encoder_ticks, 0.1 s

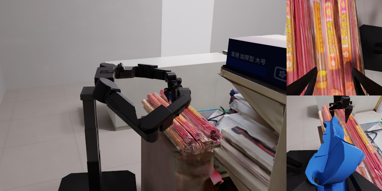R joints -63 46 47 -89 -100 52 68, 543 -142 -54, 0 85 -53, 100 0 -1, 31. L joints 78 -41 -78 89 83 -35 -70, 577 122 -165, 6 -42 -90, -99 -14 0, 63. Torso joints 100. Base. Camera 204 -1620 516, 8 94 -34, 100 -9 0
1336,2571,2582,1039,911,2640,2823,31,2930,1582,1166,3059,2997,1650,1255,63,100,0,0,2048

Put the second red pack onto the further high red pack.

1336,2571,2583,1039,910,2640,2823,0,2930,1581,1149,3066,2987,1682,1256,56,100,0,0,2048
